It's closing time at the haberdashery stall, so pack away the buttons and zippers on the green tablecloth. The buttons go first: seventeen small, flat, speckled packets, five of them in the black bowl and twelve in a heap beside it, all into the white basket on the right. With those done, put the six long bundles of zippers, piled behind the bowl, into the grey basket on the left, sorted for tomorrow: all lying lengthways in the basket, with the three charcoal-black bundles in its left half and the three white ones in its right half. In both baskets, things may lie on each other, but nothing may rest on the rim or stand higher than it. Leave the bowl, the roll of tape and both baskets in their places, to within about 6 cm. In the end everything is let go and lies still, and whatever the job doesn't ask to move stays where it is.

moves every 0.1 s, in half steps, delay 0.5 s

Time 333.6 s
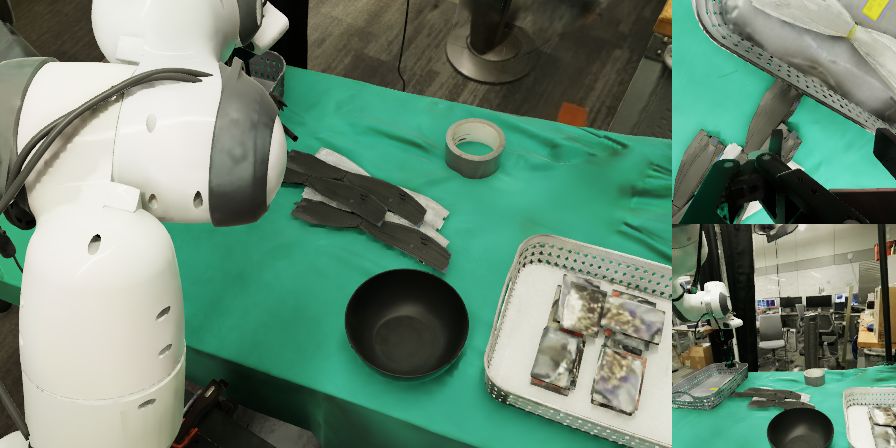C555 R466708449503600504491496600065e464596335

R535512448506520503500
R513506468506512503500
R497498486506508503500
R491494493506506503500
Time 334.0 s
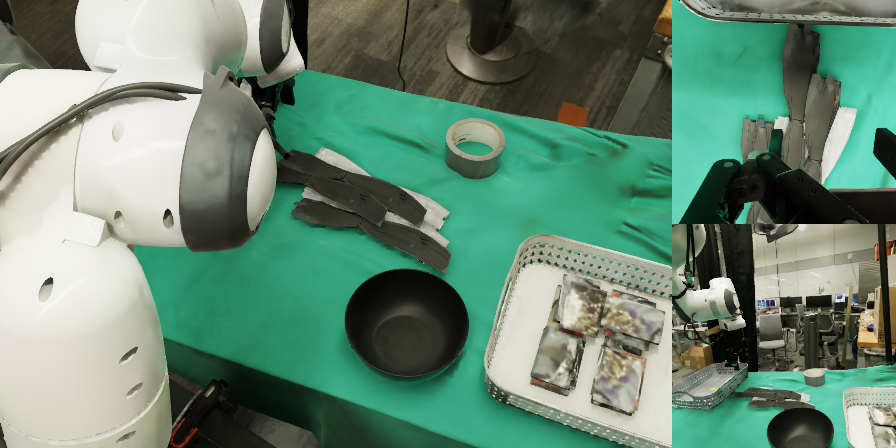C555 R480707438508599506538491592065e464590327

R490492497506506503500
R490494497506506503500
R492494497506506503500
R494496497
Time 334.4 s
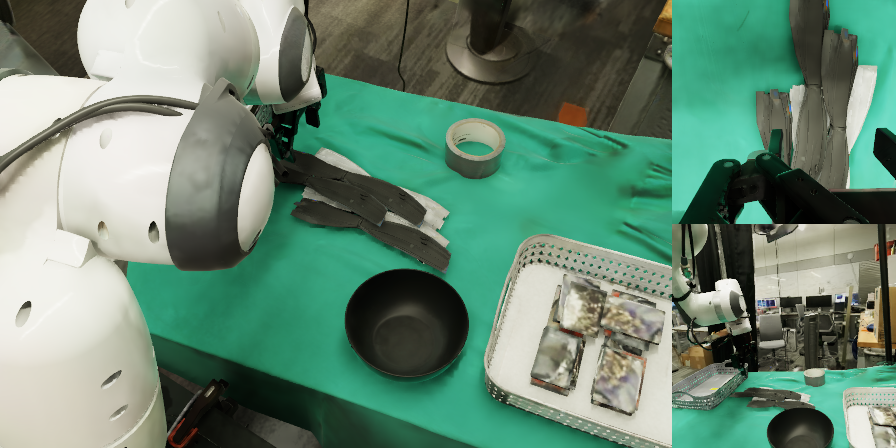C555 R487709431510599506547490588065e464588323

R496498496
hold
hold
hold
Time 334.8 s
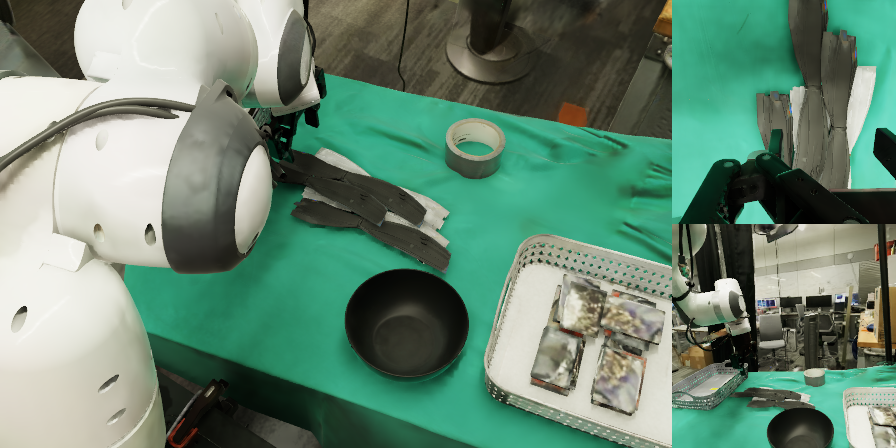C555 R487709430509599508548489587065e463587322

hold
hold
hold
hold
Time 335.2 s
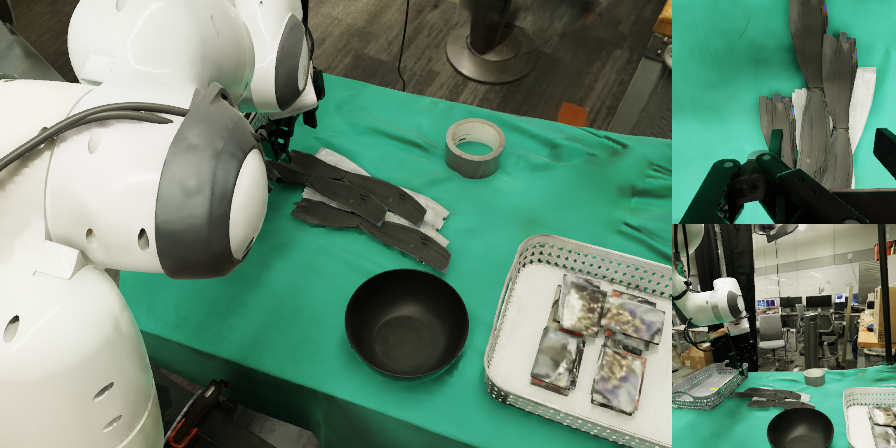C555 R486708430508599509550488586065e463586321

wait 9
R515514510494500503469
R530528515490500503469
R551544527483502506472
R566554533477500509480
R577560542473500509489
R582564548473500509500
R573566544475500509500
